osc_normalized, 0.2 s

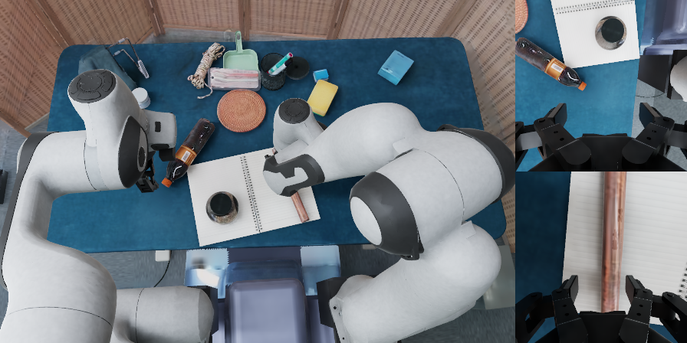R 407 -75 51, 0 -3 -100, -31 95 -3, 56. L 318 253 309, -4 -2 -100, -100 -2 4, 85. Camera 19 35 1126, 32 -2 -95, -6 -100 0

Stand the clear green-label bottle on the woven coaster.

[-0.007, -0.127, 0.053, -0.035, 0.043, 0.065, -0.30, 0.000, 0.000, 0.000, 0.000, 0.000, 0.000, -1.00]
